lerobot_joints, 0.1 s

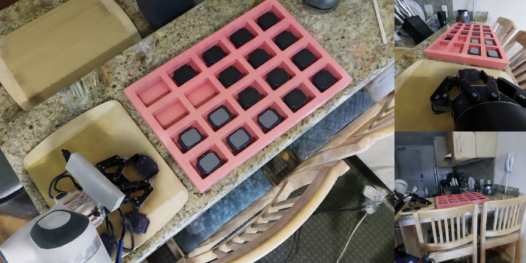R joints 30 0 -2 -143 -86 126 -44, 525 87 35, 65 -59 -49, -67 -74 1, 61. Camera 308 -38 848, 35 0 -94, 0 -100 0
{"j1.pos": 30.0, "j2.pos": -0.5, "j3.pos": -2.0, "j4.pos": -143.4, "j5.pos": -86.3, "j6.pos": 125.9, "j7.pos": -44.4, "grip.pos": 68}

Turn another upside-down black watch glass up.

{"j1.pos": 30.1, "j2.pos": -0.6, "j3.pos": -2.0, "j4.pos": -143.3, "j5.pos": -85.7, "j6.pos": 125.8, "j7.pos": -44.8, "grip.pos": 61}
